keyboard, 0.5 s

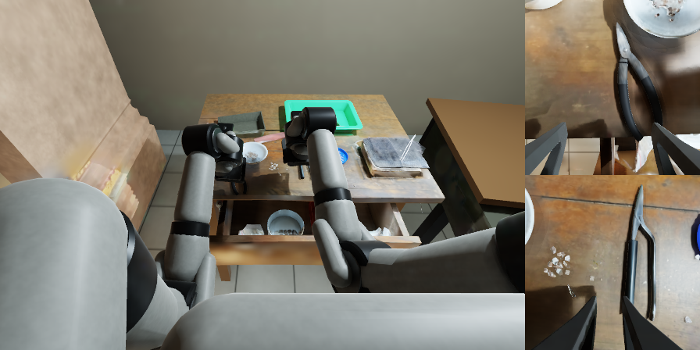R 101 513 548, -4 87 48, 100 0 7, 21. L -100 511 487, -2 88 47, 100 5 -5, 69. Base. Camera 574, 0 72 69, 100 0 0

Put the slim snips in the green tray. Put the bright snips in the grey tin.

R> d10 w8 e2 L> d17 f1 w8 i1 q8 l1 B 0 0 0.1
